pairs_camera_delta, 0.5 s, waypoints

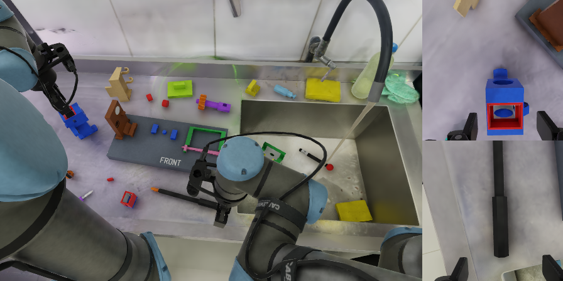R 34 170 720, -6 45 89, 28 -85 45, 80. L -427 -99 784, 4 48 88, 60 69 -41, 64. Camera 1020, -4 -48 -88

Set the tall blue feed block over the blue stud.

R: position x=+0 y=+0 z=+0 rotation rx=-0.1 ry=+0.0 rz=+0.1 grip=+1 | L: position x=+1 y=+18 z=+34 rotation rx=-0.1 ry=+0.0 rz=+0.0 grip=-1
